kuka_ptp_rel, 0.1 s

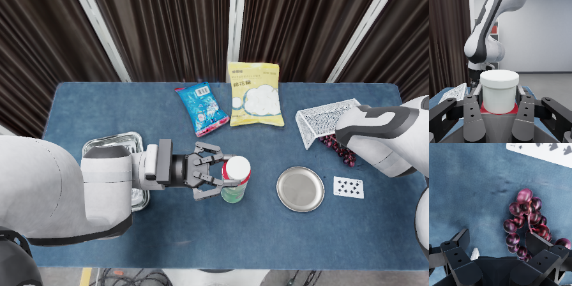R joints -11 30 -4 -127 24 165 92, 552 -416 21, 17 2 -98, -11 99 0, 80. L joints -5 14 2 -146 -94 91 115, 401 -24 222, 2 -100 1, -100 -2 0, 44. Camera 200 -1 863, 39 3 -92, 3 -100 -2

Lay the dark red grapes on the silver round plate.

R: PTP_REL {A1 -0.10, A2 -0.06, A3 0.08, A4 -0.17, A5 0.09, A6 0.04, A7 -0.09}
R: GRIP(80.0)
L: PTP_REL {A1 -0.01, A2 -0.06, A3 0.00, A4 -0.05, A5 -0.04, A6 0.07, A7 -0.01}
L: GRIP(12.2)
